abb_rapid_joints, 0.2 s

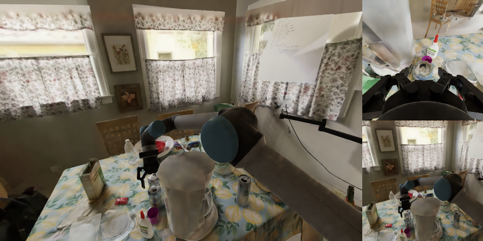R joints -183 -26 41 -67 -68 205, 706 193 130, -55 39 -74, 57 82 1, 85. Camera 236 471 663, 63 -69 -36, -75 -66 -7
MoveAbsJ [-182.6,-26.4,41.4,-67.1,-68.4,204.8], vmax, fine, tool0;
g_MoveTo 85.0;

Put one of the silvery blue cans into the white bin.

MoveAbsJ [-182.3,-26.2,43.8,-69.7,-68.2,205.0], vmax, fine, tool0;
g_MoveTo 82.7;
